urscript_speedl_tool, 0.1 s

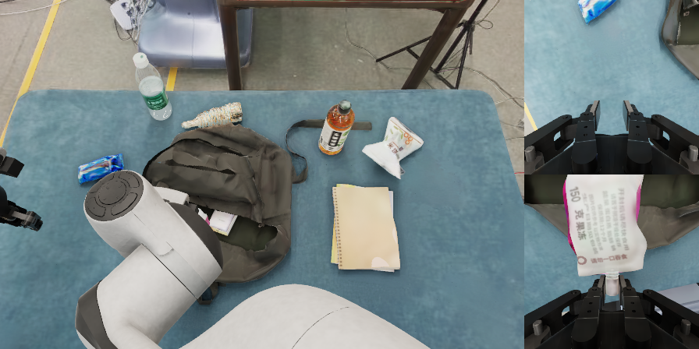R -172 699 93, -1 99 -12, 97 -2 -23, 16. L -466 663 177, -1 100 0, 97 1 -25, 30. Camera 876, 0 92 39, 100 0 0

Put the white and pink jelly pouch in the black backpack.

speedl(in_tool([0.008, -0.035, 0.062, 0.00, 0.00, 0.03]), a=5) # right
rq_move(255) # right
speedl(in_tool([0.000, 0.000, 0.000, 0.00, 0.00, 0.00]), a=5) # left
rq_move(166) # left
